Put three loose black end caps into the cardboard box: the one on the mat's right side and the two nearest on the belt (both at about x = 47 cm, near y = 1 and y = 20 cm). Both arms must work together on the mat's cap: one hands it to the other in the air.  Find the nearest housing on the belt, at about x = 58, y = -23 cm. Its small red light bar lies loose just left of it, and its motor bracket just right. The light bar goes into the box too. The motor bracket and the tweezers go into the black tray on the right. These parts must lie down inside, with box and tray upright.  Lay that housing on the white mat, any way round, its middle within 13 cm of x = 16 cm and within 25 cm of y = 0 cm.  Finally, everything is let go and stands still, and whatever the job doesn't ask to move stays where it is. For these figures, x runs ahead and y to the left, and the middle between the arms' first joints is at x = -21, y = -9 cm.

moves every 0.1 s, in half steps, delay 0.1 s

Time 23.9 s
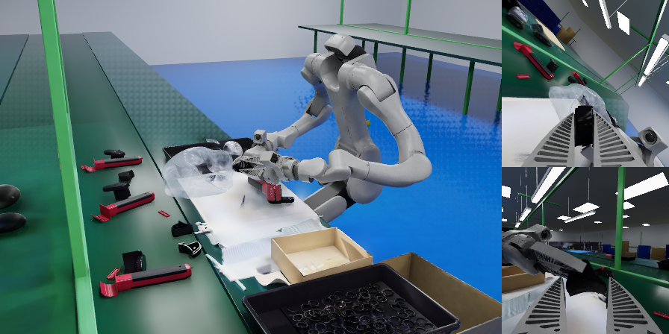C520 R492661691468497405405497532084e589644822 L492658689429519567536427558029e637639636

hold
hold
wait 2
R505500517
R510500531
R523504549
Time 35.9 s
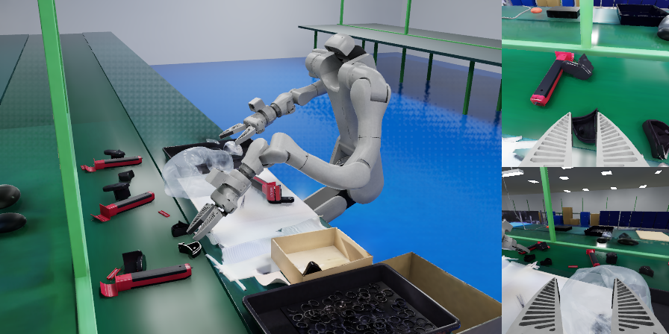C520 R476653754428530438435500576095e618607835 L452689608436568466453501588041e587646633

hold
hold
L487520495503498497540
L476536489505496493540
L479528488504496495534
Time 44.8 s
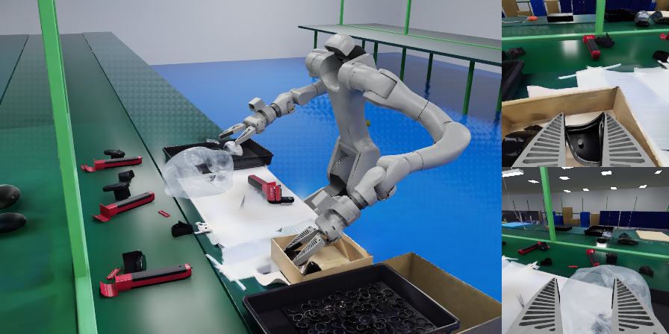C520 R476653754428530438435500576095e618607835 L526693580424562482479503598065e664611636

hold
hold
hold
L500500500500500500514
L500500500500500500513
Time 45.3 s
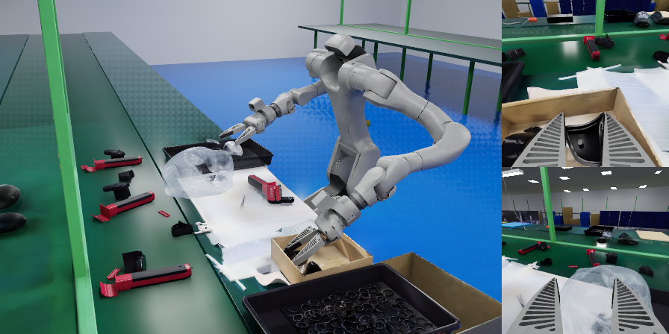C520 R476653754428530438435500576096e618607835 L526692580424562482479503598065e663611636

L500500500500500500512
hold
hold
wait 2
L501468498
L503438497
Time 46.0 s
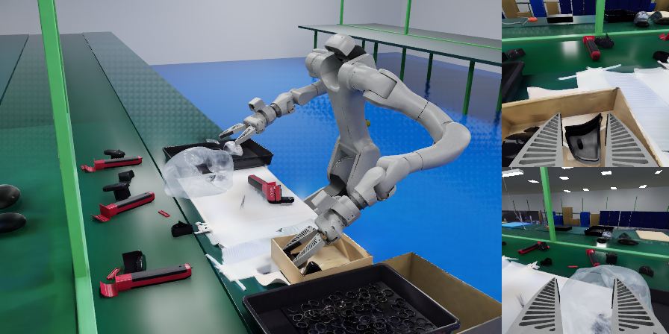C520 R476653754428530438435500576096e618607835 L526691580424562481479503598076e663611636

L486424514505504498500
L471424528506506496500
L451448538503508497500
L443476541503506499500
L438494542503506499500
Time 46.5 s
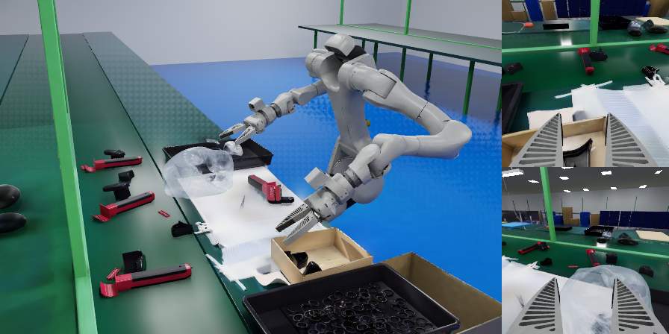C520 R476653754428530438435500576096e618607835 L520676583424563485482501598076e662608632

L437500541501506498500
L437504541501506498500
L438502542501508498500
L439502540501506498500
L440504538499506497500
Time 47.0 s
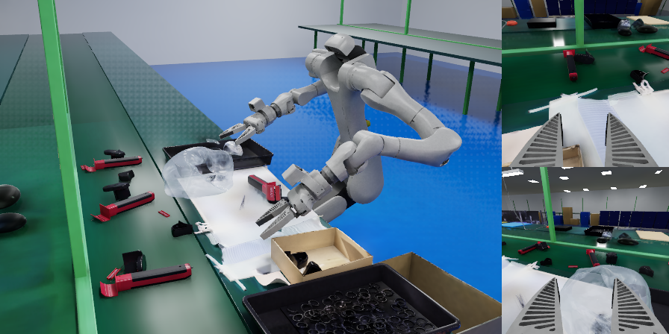C520 R476653754428530438435500576096e618607835 L503677595424564491488499599076e651612623

L440502538499506497500
L440500538499506497500
L440500538e442522477
L440498538498504499500e442522479
L440496538498506499500
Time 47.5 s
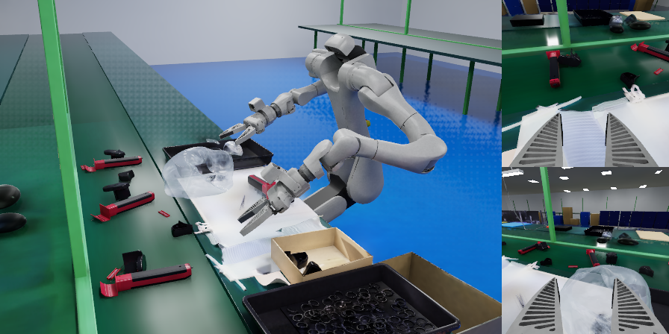C520 R476653754428530438435500576096e618607835 L489680607425566495493500600076e637616616

L440496536499506497500
L440496538
L438494537499504497500
L438494537e426502480
L437492535499504497500
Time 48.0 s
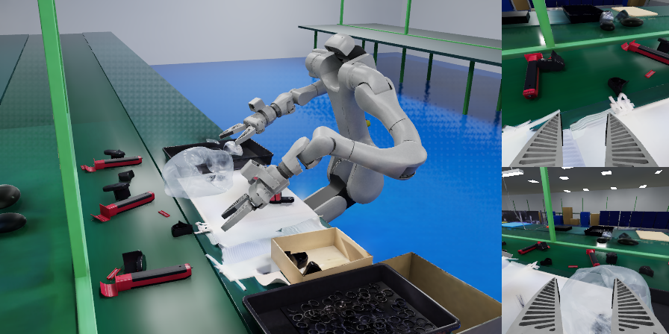C520 R476653754428530438435500576096e618607835 L475682619427568499497499600076e620620612

L435490534498504499500
L436490537498504499500
L438496542501504498500
L438496542501504496500e421500495
L436498543501504498500e420494497
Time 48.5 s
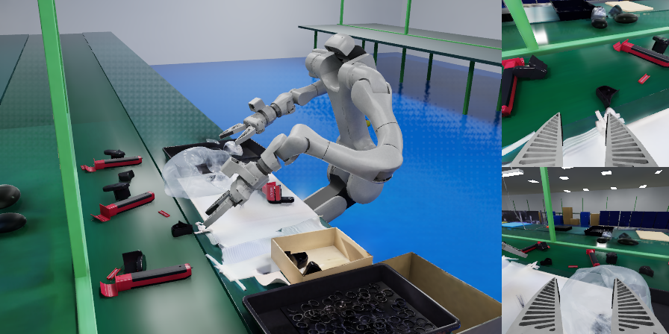C520 R476653754428530438435500576096e618607835 L461684630430571501502500600076e602623610

L432492535498502499500
L457490521
L465496521500502500500
L466508524499504496500e454486498
L465506528e452482498
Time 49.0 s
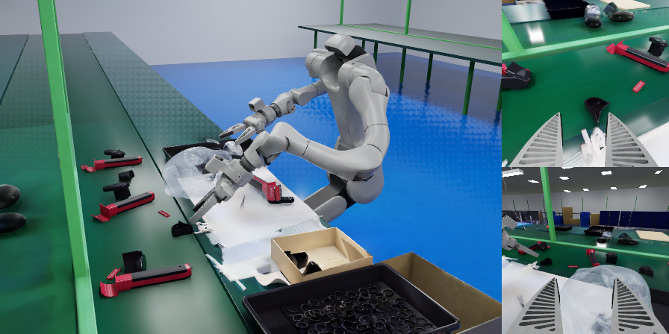C520 R476653754428530438435500576096e618607835 L450685637431572503503500600076e589623611

L473490505
L478496509
L482506515
L480504514501500498500e477488500
L484502509e478482496
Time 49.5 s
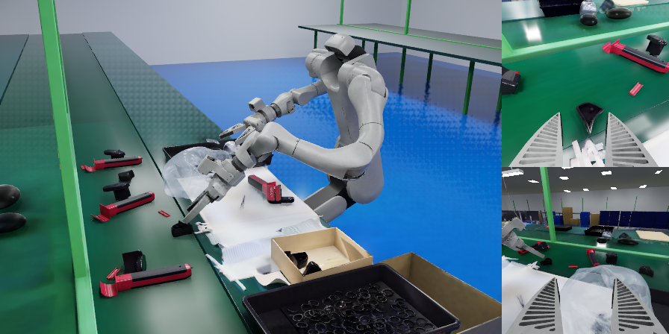C520 R476653754428530438435500576096e618607835 L444687642432573504505500600076e581621612

L483494500
L489498502
L491502507500502500500
L491502507
L490502509
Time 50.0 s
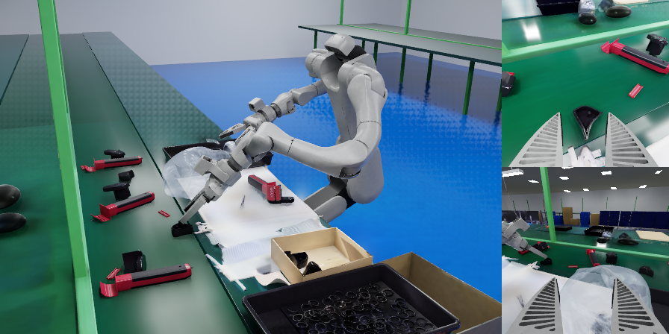C520 R476653754428530438435500576096e618607835 L441688644433574504506500600076e577619612

L491502507e488488498
L494500504e491486495
L496494494
L501498498
L502500501
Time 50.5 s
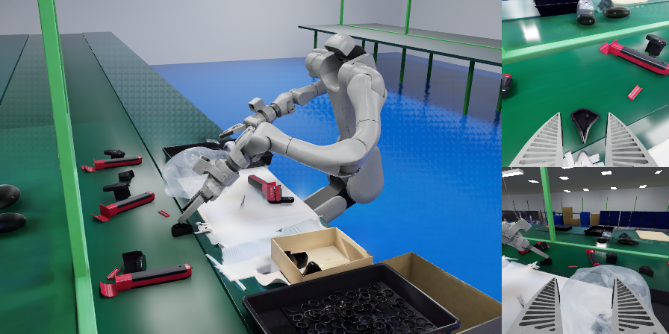C520 R476653754428530438435500576096e618607835 L440688645433574504506500600076e575618611

hold
hold
L487522502499500496527
L474538501500500494527
L473530503501502496515
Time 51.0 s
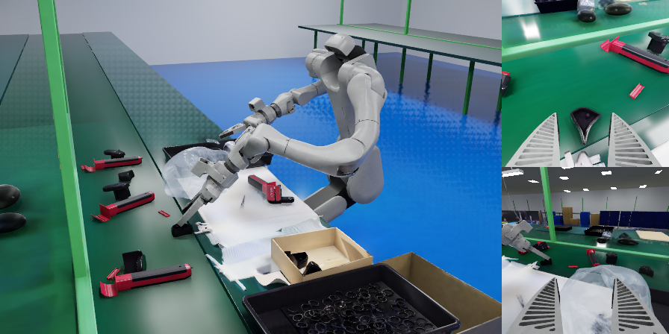C520 R476653754428530438435500576096e618607835 L439691645434575504506500600088e574618612

L478524503
L480524501
L484522503
L486518504
L489514502
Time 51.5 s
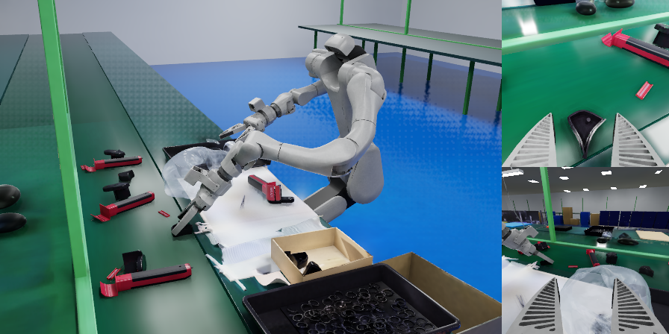C520 R476653754428530438435500576096e618607835 L434699645435576505507499600102e568618614

L489510500
L491506501
L493506502
L493508502
L493510502
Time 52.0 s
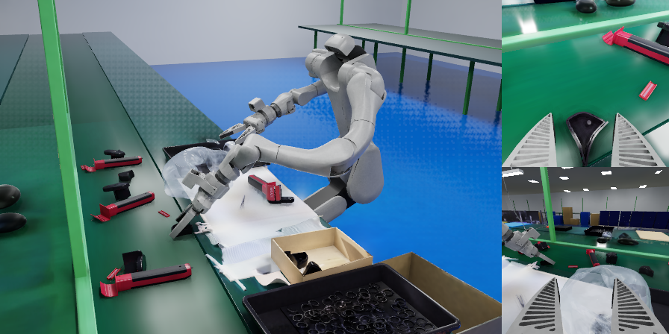C520 R476653754428530438435500576096e618607835 L433701645435576505506499600102e567619615

L493510502
L495504502
L497500503
hold
hold
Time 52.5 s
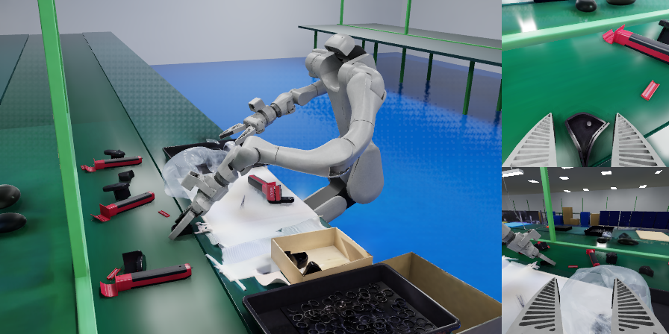C520 R476653754428530438435500576096e618607835 L432703645435576505507499600102e566619616

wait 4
L500500500500500500460
L500500500500500500460
L500500500500500500461
L500500500500500500468
L500500500500500500468
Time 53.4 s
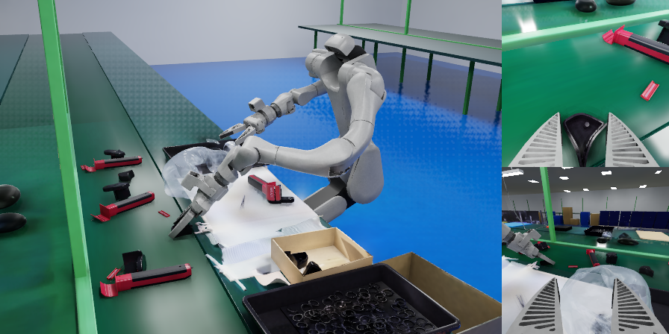C520 R476653754428530438435500576096e618607835 L432703645435576505507499600078e566619616

L500500500500500500468
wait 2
L502480501
L503460499
L507430498499500497490
L510414497
L504444499
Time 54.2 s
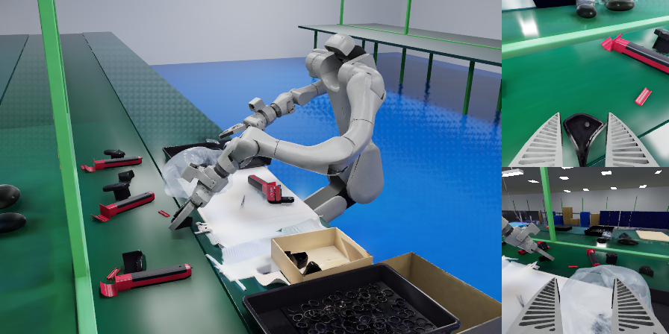C520 R476653754428530438435500576096e618607835 L432693645435576505506499600078e566617615

L504482501
L504500501
L504500501
L504502501
L504502501
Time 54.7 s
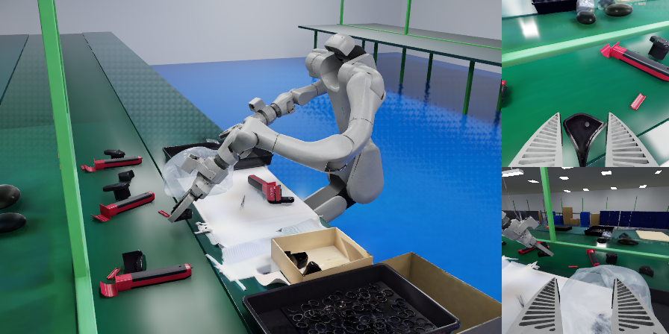C520 R476653754428530438435500576096e618607835 L432688645435576505506499600078e566616614

hold
hold
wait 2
L517488489501496503490
L533474480502492505490
L552480468504488506490
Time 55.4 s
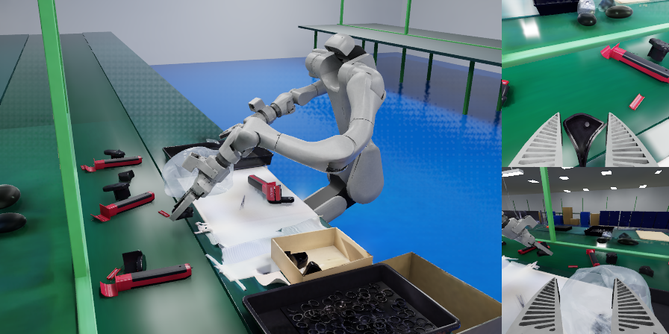C520 R476653754428530438435500576096e618607835 L433686645435576504505499600078e567616614

L560486464506486506490
L565494460504484506490
L567498460505484504490
L568500463505484504490e581492482
L567502460503484503490
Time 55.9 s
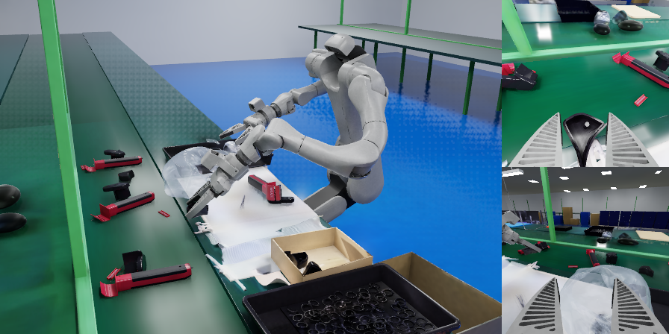C520 R476653754428530438435500576096e618607835 L448679635430571499492494600078e587618609

L568502458503486503490
L569504461504486501490
L570508463504486499490
L570506463502486501490
L570506463502486501490
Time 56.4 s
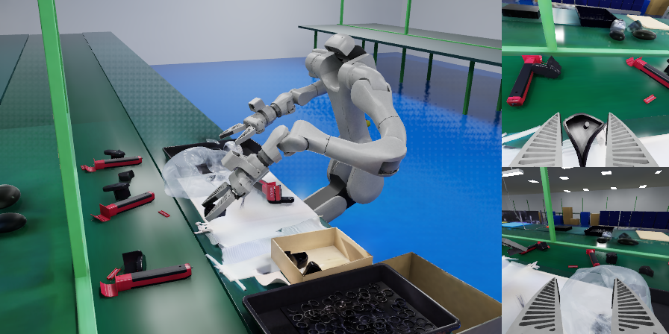C520 R476653754428530438435500576096e618607835 L463676625427568492480490598078e606613606

L573510469503488499490
L573512469501488496490
L574512471502488494490
L572508470501490496490
L573510473501490496490
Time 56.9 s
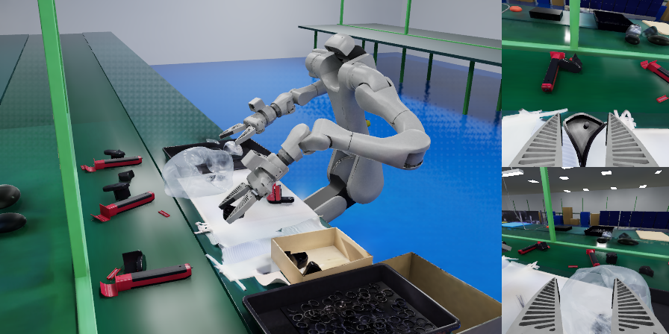C520 R476653754428530438435500576096e618607835 L477674615428568485470490595078e621608607

L576516476500490494490
L575512474500490494490
L573508475502492494490
L573510475502492494490
L573510475500494494490e556492526
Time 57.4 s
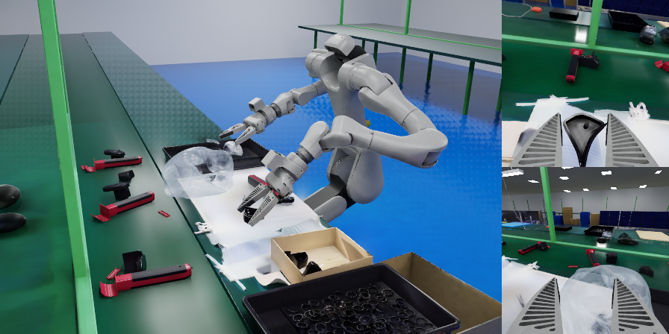C520 R476653754428530438435500576096e618607835 L495672605431569477461491592078e638609614

L570508476500494494490e555486526
L572510477500494494490
L572510477502494494490
L571510474502494494490
L570508472500494494490
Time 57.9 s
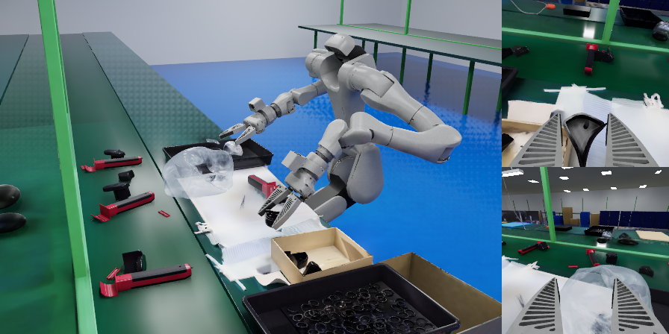C520 R476653754428530438435500576096e618607835 L512671598435571473455494589078e651608622

L570510470500494494490
L570510470500494494490
L570514470500494494490
L568514469500494494490
L568518469502494494490e539474533
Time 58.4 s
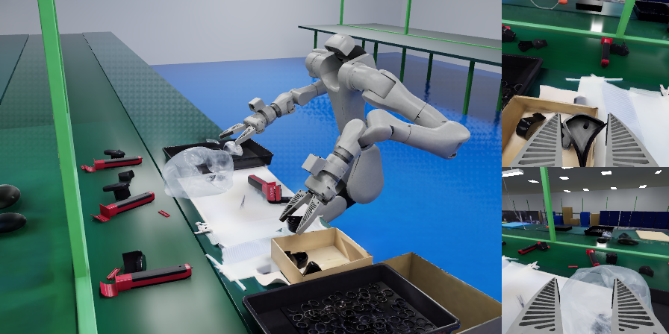C520 R476653754428530438435500576096e618607835 L528672589440574469451496587078e661607630

L567520467501494496490e538468531
L566528464500494494490
L564530463500494494490
L558538463500496494490
L556544463502496494490
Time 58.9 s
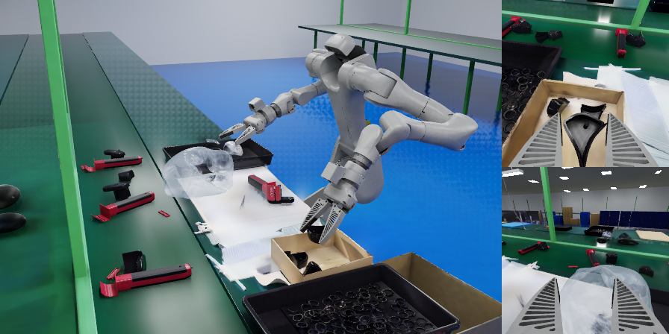C520 R476653754428530438435500576096e618607835 L544677581444576467447499585077e668602637

L533530478e511480506
L524530481e506482500
L518534479501498498490
L521534478
L510518484
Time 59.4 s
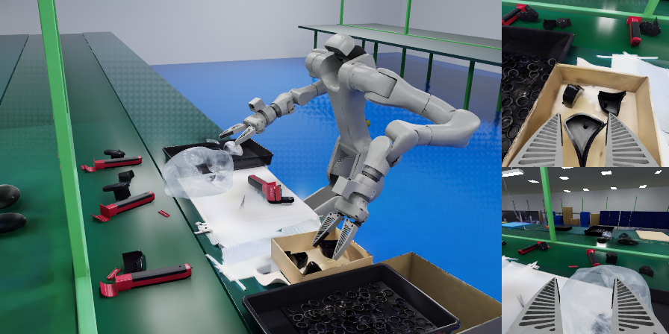C520 R476653754428530438435500576096e618607835 L552686575447578466446499584077e670600639

L504516489498498499490
L504520489
L503518484
L500514487
L499512491
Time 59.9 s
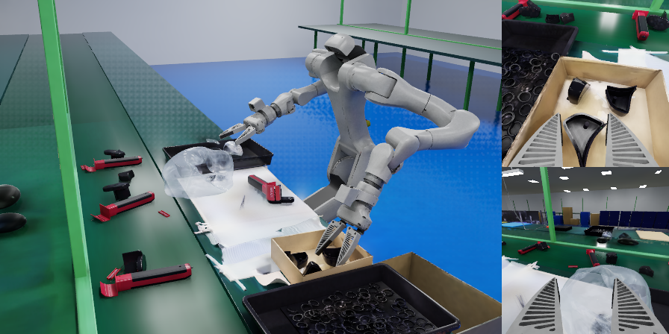C520 R476653754428530438435500576096e618607835 L554691572449579466445500583077e670600639

L499508491
L499508491500500500490
L499510491
L498508493
L498504495
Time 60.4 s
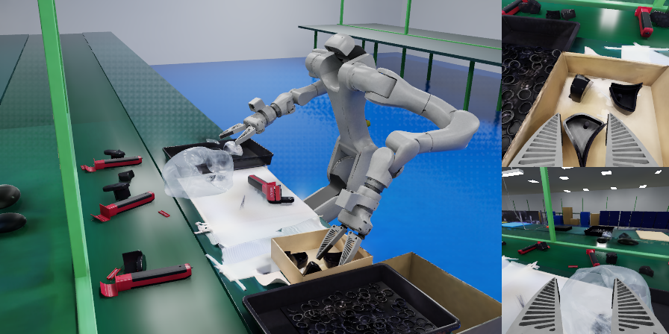C520 R476653754428530438435500576096e618607835 L554694571449579466445500583077e669601638

L498500495
L497500497
L497500497
L497498497
L498498495
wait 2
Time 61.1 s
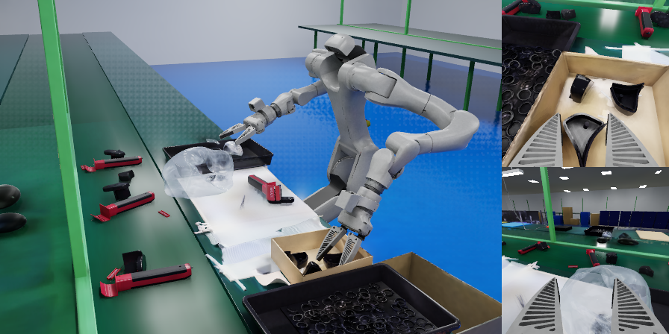C520 R476653754428530438435500576096e618607835 L554694571449579466445500583077e669601638

hold
hold
L500500500501500498514
L500500500501500498513
L502502501501500498512
hold
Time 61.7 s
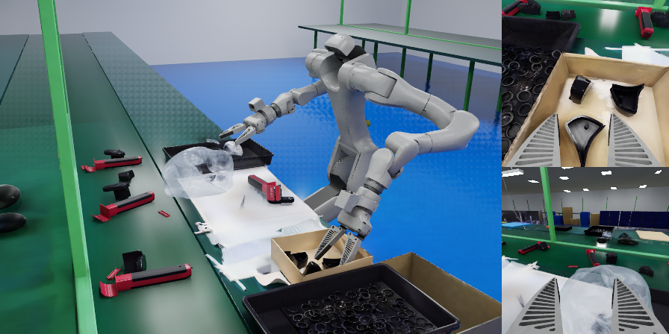C520 R476653754428530438435500576096e618607835 L554694570449579466445501583087e669601637

hold
hold
hold
L492472512500502506500
L481444523500504511500
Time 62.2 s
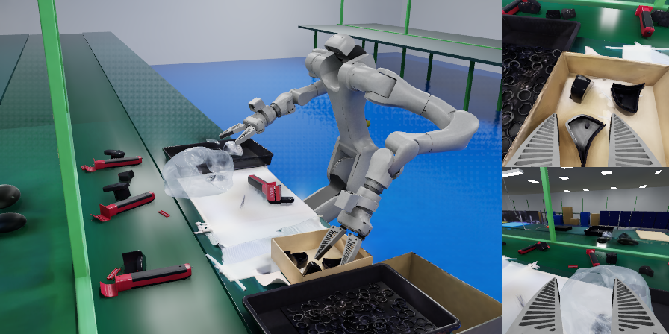C520 R476653754428530438435500576096e618607835 L554693570449579466445501583088e669601638

L464438542501508515500
L453444549501512515500
L445454548501512515500
L442462543499510515500
L438470542499510515500
